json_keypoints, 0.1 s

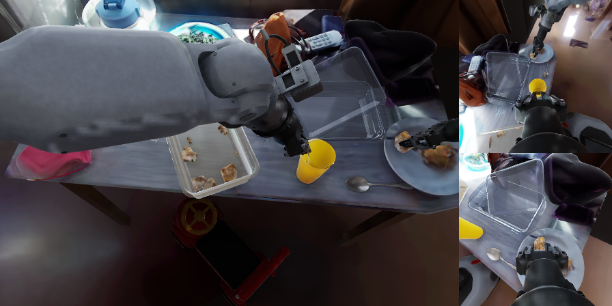R 664 -484 37, 31 22 -92, 54 -84 -2, 36. L 553 -200 159, 16 -51 -85, -96 -29 0, 14. Camera 259 -68 697, 45 5 -89, 9 -100 -1
{"right": {"points": [626.6, -510.6, 147.7, 648.7, -460.5, 37.3, 678.8, -507.8, 36.1]}, "left": {"points": [534.5, -138.3, 260.8, 537.1, -204.5, 159.3, 569.8, -194.6, 159.4]}}

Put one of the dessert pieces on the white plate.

{"right": {"points": [625.2, -510.8, 147.3, 644.5, -454.4, 37.3, 682.2, -514.6, 35.9]}, "left": {"points": [535.3, -138.0, 260.8, 519.2, -209.7, 159.2, 589.1, -188.4, 159.3]}}
